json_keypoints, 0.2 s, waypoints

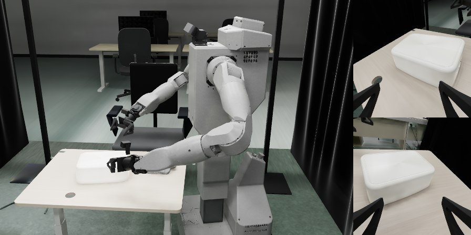R 546 -144 167, 55 77 -31, 83 -52 19, 88. L 541 255 166, 57 -76 -31, -82 -54 -19, 90. Base. Camera 448 1735 930, -12 -93 -34, -99 13 0
{"right": {"points": [479.4, -236.9, 204.4, 500.6, -116.0, 156.8, 590.9, -172.4, 177.1]}, "left": {"points": [472.6, 346.5, 203.9, 496.1, 226.0, 155.6, 586.0, 284.9, 176.8]}, "base": [0.0, 0.0, 0.000]}

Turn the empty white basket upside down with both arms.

{"done": true}
